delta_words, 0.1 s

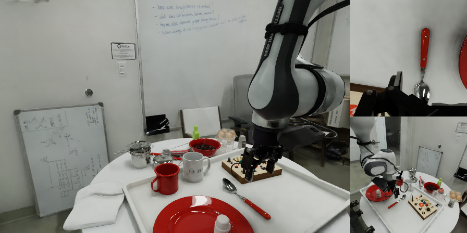R 241 309 484, -4 100 6, -88 0 -48, 89. Camera 429, -1 24 97, 100 2 0

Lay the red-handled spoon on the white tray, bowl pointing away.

R right 8 up 12 near 15 tipnear 1 tipright 1 close 1
